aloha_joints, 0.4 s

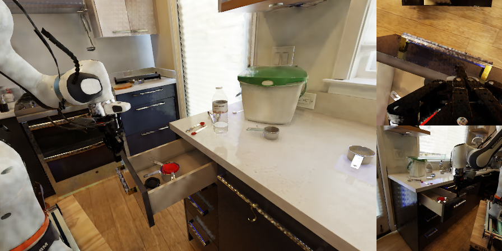R joints 10 -23 19 -163 0 136 26, 294 128 0, -6 -17 -98, -2 99 -17, 0. Camera 80 -479 372, 64 65 -41, 69 -72 -8
[0.174, -0.397, 0.336, -2.845, -0.002, 2.366, 0.454, 0.00]

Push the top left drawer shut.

[0.216, -0.405, 0.480, -2.927, 0.095, 2.442, 0.794, 0.01]
